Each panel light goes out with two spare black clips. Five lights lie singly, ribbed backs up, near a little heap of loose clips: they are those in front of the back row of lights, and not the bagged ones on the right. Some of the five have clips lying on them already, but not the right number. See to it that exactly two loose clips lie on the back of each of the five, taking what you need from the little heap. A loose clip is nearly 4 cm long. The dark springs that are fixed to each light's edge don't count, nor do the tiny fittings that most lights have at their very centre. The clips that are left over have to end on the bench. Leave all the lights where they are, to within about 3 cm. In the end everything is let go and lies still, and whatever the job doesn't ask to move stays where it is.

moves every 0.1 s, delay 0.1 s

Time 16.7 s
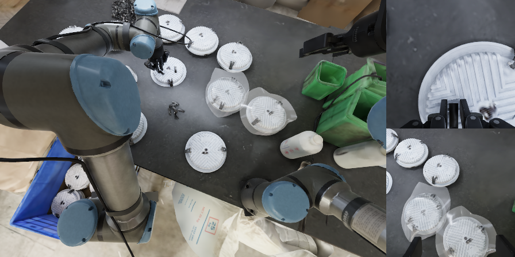C572 R583587332495588548600501507088 L462680387500600500572500569023

L500492500
L500484500
L504468493
L508458486
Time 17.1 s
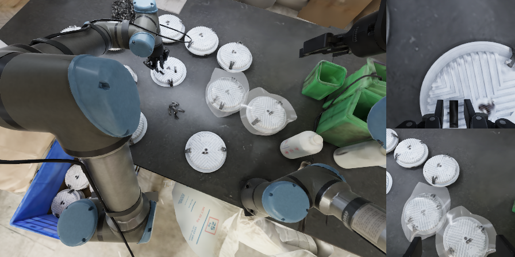C572 R583587332495588548600501507088 L462677387500600500572500569028

L508469488
L504487495
hold
hold
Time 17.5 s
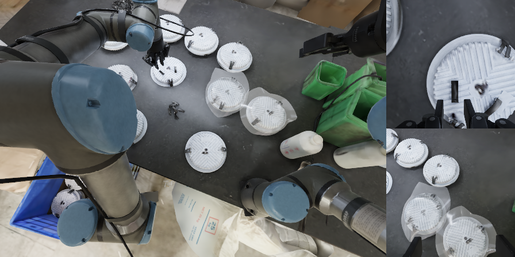C572 R583587332495588548600501507088 L464668384500600500572500569028

L504500497500499500500
L512502487500496500500
L523503473500492500500
L533504460500488500500
L539505449500485500500
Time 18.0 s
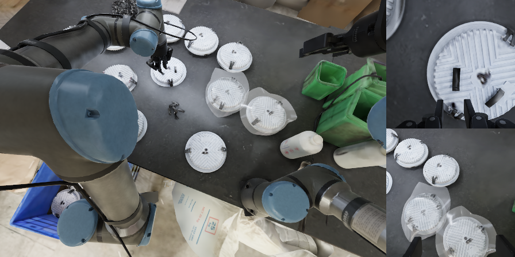C572 R583587332495588548600501507088 L470669378500600500567500574028

L541507440500483500500
L540508435501482500500
L536509434501483500500
L531508437501484500500
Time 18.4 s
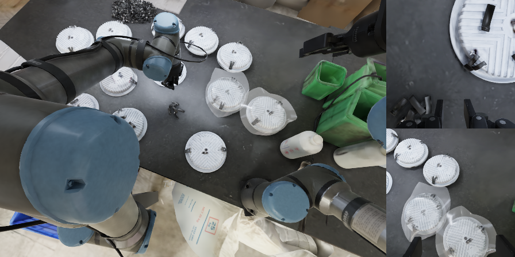C572 R583587332495588548600501507088 L484672356500600500550500587028

L524507444500486499500
L518506456500489499500
L510504472500493500500
L505501488
